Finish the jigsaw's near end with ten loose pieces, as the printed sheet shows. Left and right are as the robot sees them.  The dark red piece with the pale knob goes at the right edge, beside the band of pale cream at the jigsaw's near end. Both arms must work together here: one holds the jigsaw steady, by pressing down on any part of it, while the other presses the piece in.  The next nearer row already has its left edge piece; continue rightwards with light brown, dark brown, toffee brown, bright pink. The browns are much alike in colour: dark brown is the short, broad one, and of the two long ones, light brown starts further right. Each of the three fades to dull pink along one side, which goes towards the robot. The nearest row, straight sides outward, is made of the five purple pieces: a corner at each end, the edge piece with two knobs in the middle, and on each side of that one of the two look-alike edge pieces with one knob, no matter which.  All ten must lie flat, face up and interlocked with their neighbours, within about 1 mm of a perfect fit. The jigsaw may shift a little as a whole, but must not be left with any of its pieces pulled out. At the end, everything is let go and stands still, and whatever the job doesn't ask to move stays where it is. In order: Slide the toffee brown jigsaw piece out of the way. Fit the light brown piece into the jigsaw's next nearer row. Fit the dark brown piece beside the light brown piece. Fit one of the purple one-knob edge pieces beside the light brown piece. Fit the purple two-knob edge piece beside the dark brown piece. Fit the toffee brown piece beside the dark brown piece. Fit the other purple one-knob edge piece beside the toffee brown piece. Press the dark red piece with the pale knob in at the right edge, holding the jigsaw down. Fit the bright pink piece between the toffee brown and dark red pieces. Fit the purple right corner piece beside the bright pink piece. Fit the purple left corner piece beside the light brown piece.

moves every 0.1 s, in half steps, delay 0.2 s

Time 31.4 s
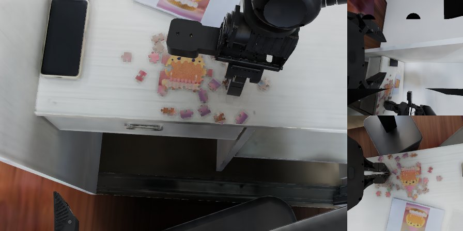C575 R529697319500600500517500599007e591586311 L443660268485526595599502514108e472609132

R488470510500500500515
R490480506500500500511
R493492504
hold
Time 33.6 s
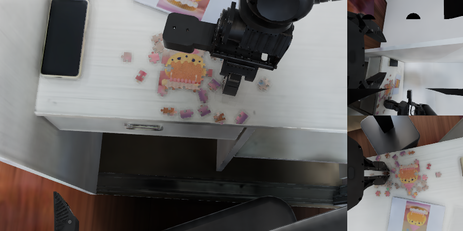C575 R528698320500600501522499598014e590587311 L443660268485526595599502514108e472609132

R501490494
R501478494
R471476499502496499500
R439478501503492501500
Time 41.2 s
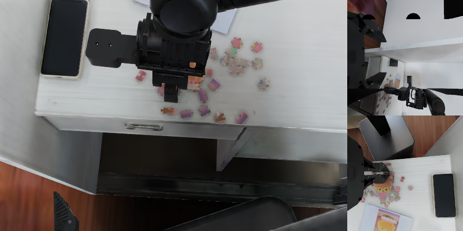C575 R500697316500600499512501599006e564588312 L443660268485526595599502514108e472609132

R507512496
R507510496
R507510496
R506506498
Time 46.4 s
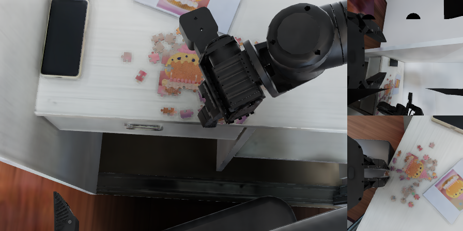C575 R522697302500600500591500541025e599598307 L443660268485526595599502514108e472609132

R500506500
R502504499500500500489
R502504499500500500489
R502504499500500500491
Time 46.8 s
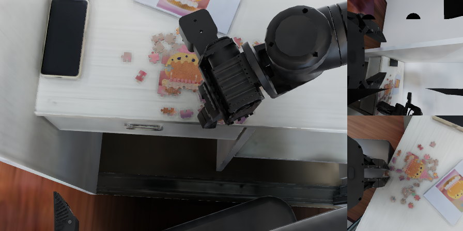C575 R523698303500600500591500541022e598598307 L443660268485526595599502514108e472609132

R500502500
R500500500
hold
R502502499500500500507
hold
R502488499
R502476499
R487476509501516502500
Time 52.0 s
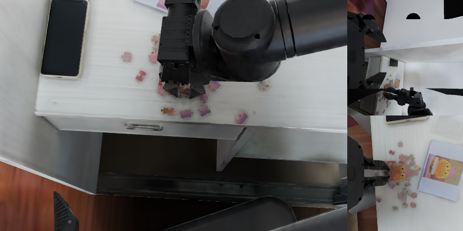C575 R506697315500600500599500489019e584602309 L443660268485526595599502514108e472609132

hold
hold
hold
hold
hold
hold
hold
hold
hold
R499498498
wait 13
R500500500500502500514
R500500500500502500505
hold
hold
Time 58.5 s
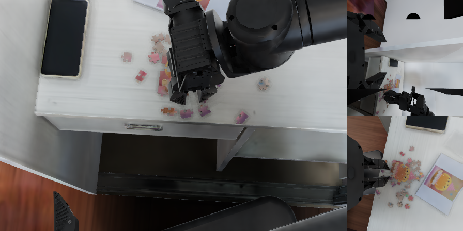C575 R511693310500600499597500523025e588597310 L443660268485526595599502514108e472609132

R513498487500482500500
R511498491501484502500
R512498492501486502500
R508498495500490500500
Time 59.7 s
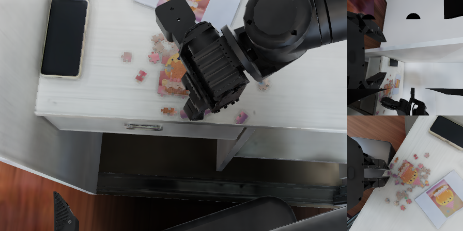C575 R516693306500600500587500549025e591594310 L443660268485526595599502514108e472609132

R499512498
R501524494500502500500
R503528493
R503522498
R500514500
R500512500
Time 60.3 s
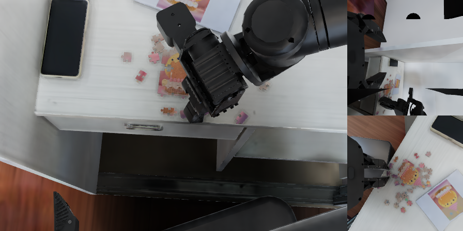C575 R516697305500600500587500549025e591596309 L443660268485526595599502514108e472609132

R500508500
R502506499
R500504500500500500490
R500504500500500500490
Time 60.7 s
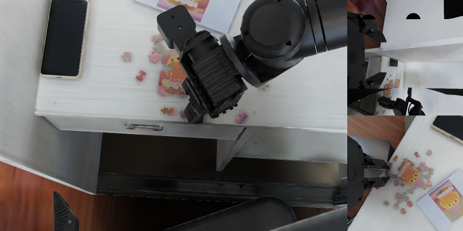C575 R516698305500600500587500549025e591596309 L443660268485526595599502514108e472609132

R499504498500500500491
R499502498500502500495
hold
hold
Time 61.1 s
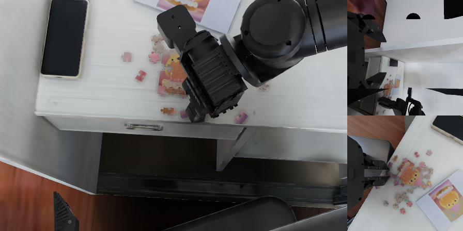C575 R516698305500600500588500548019e591596309 L443660268485526595599502514108e472609132

R501502497500500500506
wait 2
R501490497
R501476497
R490476504500514500500
R479482508501528502500
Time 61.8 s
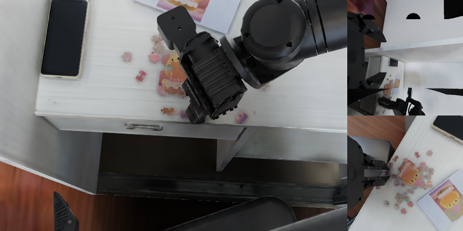C575 R516697304500600499588500548019e591596309 L443660268485526595599502514108e472609132

R470488505500534500500
R465490501500532500500
R457492504501532502500
R462494503500528500500
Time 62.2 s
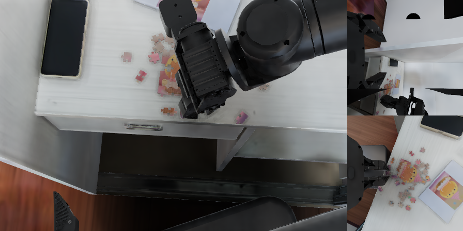C575 R510694306500600500597500524019e588598309 L443660268485526595599502514108e472609132

R471496502500518500500
R476498503500518500500
R481498503500518500500
R481498503498516501500e481496503
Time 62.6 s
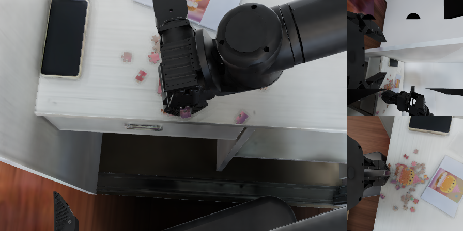C575 R504693306500600500600500509019e583600309 L443660268485526595599502514108e472609132

R483498504500514500500e482494505
R490496506502508499500
R489498502500514500500
R489498505500522500500
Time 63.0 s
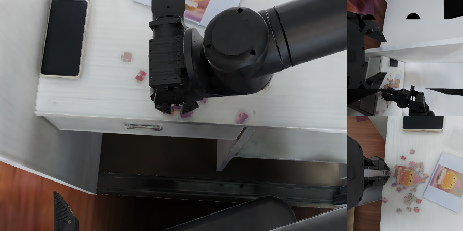C575 R502693306500600500600500502019e580601310 L443660268485526595599502514108e472609132

R487498501500522500500
R491498501500512500500
R497498499
hold
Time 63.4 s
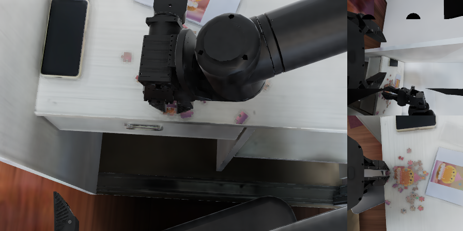C575 R500693307500600500599500489019e579602309 L443660268485526595599502514108e472609132

hold
R500502507
R501506513
R501508513
R501506509
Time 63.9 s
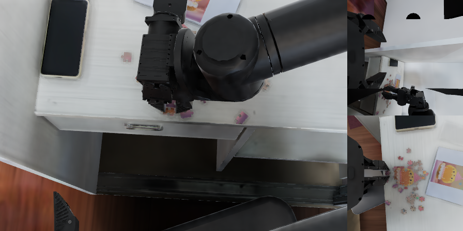C575 R500694308500600500599500489019e578602309 L443660268485526595599502514108e472609132

R503508508
R503510508
R503508508
R502506506
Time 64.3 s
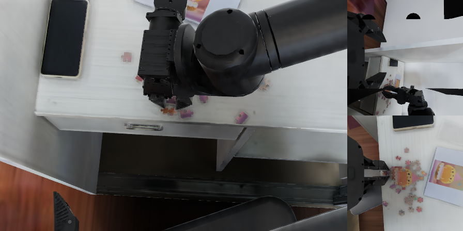C575 R500696310500600500599500488019e578603309 L443660268485526595599502514108e472609132

R499506503
hold
hold
hold
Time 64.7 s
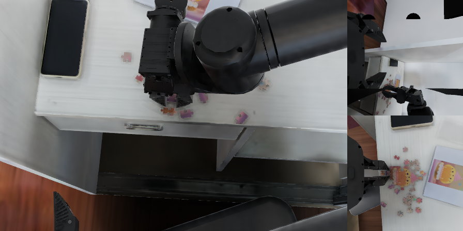C575 R500697311500600500599500488019e578603309 L443660268485526595599502514108e472609132

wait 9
R500500500500498500514
R500500500500498500505
hold
hold
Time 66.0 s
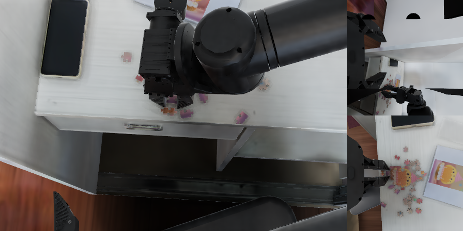C575 R500697310500600500599500489026e578603309 L443660268485526595599502514108e472609132

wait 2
R501496502
R500492500
R502494503500500500485
R503496508500500500485
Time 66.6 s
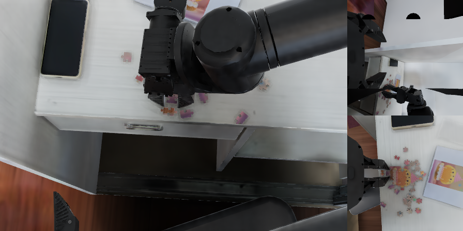C575 R500696311500600500599500489024e578603309 L443660268485526595599502514108e472609132

R502502506500500500489
R500508504500502500495
R502512499
R506514494
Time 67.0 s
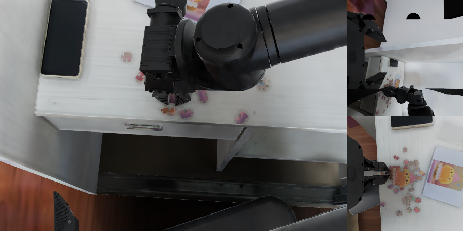C575 R500697312500600500599500489009e578602309 L443660268485526595599502514108e472609132

R506510494
R504506495
R504506495
R502504496
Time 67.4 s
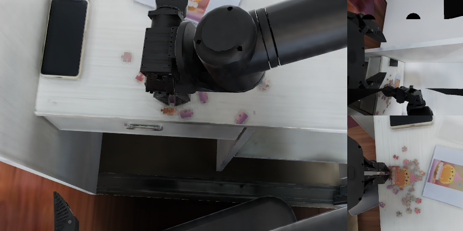C575 R500697312500600500599500489008e578602309 L443660268485526595599502514108e472609132

R501500497
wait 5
R493490507
R485478517
R504472517501488502513
R528472511502476503513
R545482504503476501510
R544490503503482501500
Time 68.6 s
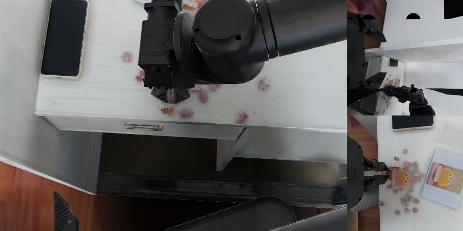C575 R502694312500600499600500498017e580600310 L443660268485526595599502514108e472609132

R536494501501486502500
R530494502501490502500
R517494504503494501500
R512496504503494501500
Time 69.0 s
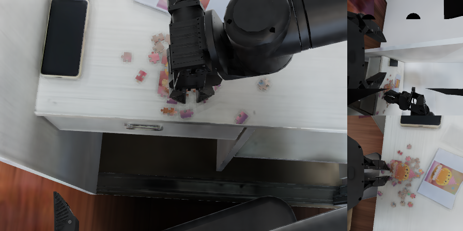C575 R511693312500600499600500509021e588597310 L443660268485526595599502514108e472609132

R514496503500490500500
R515496505500490500500
R513496506503492501500
R513498506503492501500
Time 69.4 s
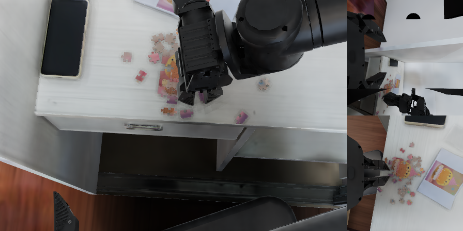C575 R513692311500600499599500515021e591596309 L443660268485526595599502514108e472609132

R514498503501492502500
R508496505
R502496506
R496496505
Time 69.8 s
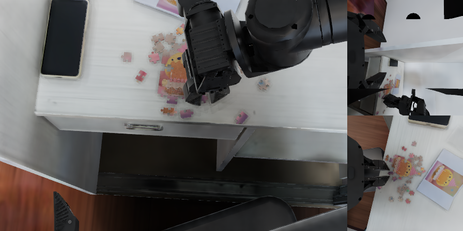C575 R516693311500600499598500520021e593595309 L443660268485526595599502514108e472609132

R497496507
R499496506
R499496506
R498498504
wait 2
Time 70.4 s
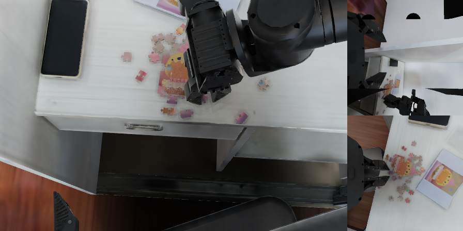C575 R516692311500600500598500520021e593595309 L443660268485526595599502514108e472609132

R498512501500498500500
R498528501500496500500
R503530498
R504524495
R501516497
R502514496
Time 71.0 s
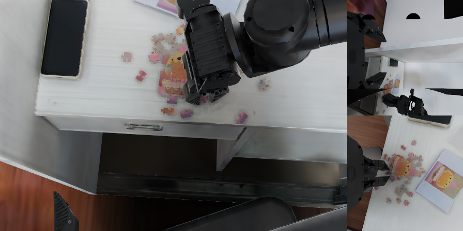C575 R515697312499600500598500522021e592596309 L443660268485526595599502514108e472609132

R503510498
R502508496
R502506496500498500490
R502504496500500500489
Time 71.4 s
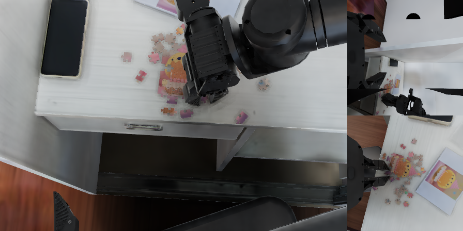C575 R515698312500600500598500522021e591597309 L443660268485526595599502514108e472609132

R502504496499500498492
R502504496
R502504496
R502504496
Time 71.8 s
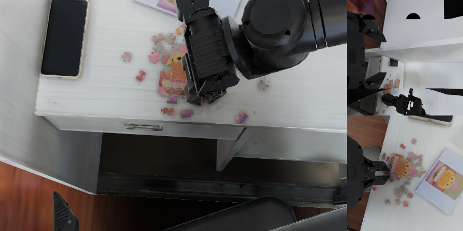C575 R515698312500600500598500522014e591597309 L443660268485526595599502514108e472609132

R502504496500500500506
R502504496
R502492496
R502478496
R500456500500482500500
R496440505501466502500
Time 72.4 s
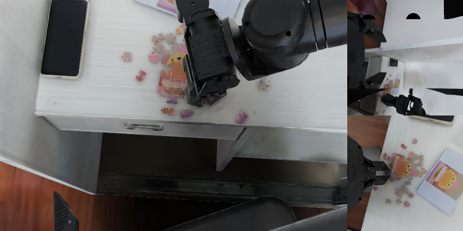C575 R516696311500600499597500525014e591595309 L443660268485526595599502514108e472609132

R495458510501442502500
R498482511503422501500
R500496512504418500500
R499496510503418501500
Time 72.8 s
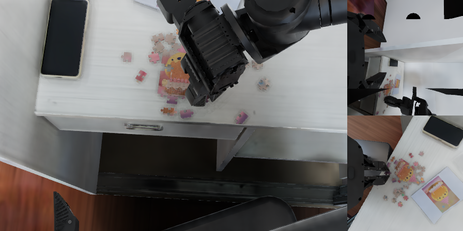C575 R516690311500600499575501566014e588589311 L443660268485526595599502514108e472609132

R495500508502436499500
R492502505502456499500
R487506501501468502500
R487506501503474501500
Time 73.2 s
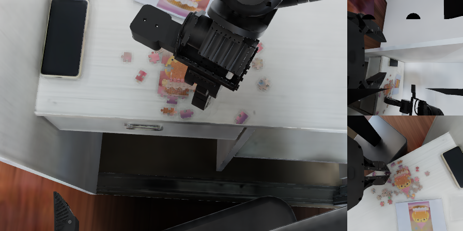C575 R515691311500600499543501590014e582586312 L443660268485526595599502514108e472609132

R486506500503474501500
R490504499500484500500
R491504501500478500500
R488508500501466502500e487510499
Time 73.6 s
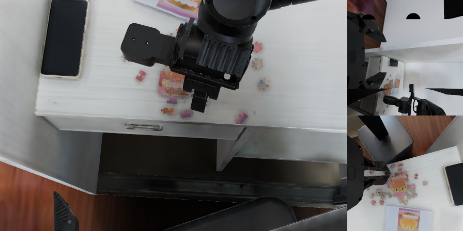C575 R513693311501600499525500597014e578587313 L443660268485526595599502514108e472609132

R489502498501478502500e493510500
R492498495498494501500
R496498500
R497498502
